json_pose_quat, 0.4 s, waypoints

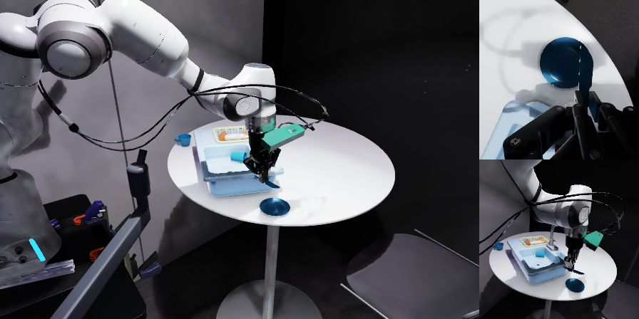R 633 -207 114, 7 -5 -100, -100 -5 -7, 14. Camera 39 -903 673, 51 71 -48, 81 -58 0
{"arm": {"position": [0.633, -0.207, 0.114], "rotation": [0.006, -0.722, 0.690, -0.042], "gripper": 0.014}}

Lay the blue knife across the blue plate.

{"arm": {"position": [0.664, -0.224, 0.058], "rotation": [0.004, -0.684, 0.729, -0.002], "gripper": 0.000}}
